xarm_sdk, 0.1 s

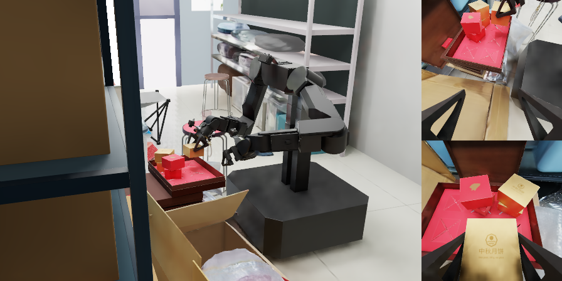R 442 -93 113, 72 16 -68, 15 -99 -8, 80. L 366 248 165, 24 -65 -72, -94 -33 -2, 99. Camera 989 1685 829, -32 -88 -34, -94 34 0
right.set_servo_cartesian([442.0, -92.9, 113.0, -173.5, -46.9, 3.8])
right.set_gripper_position(679)
left.set_servo_cartesian([365.8, 247.5, 165.0, -178.2, -43.7, -72.1])
left.set_gripper_position(843)

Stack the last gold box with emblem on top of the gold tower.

right.set_servo_cartesian([475.5, -106.7, 151.1, -173.2, -47.2, 2.4])
right.set_gripper_position(665)
left.set_servo_cartesian([365.8, 247.5, 165.0, -178.3, -43.8, -72.0])
left.set_gripper_position(848)
